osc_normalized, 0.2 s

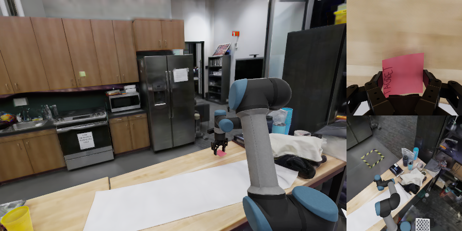R 540 338 57, -1 0 -100, 76 -65 0, 66. Camera -549 255 677, 89 34 -30, 34 -94 -6

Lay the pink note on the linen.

[-0.004, -0.002, -0.001, 0.000, 0.000, 0.000, 0.38]
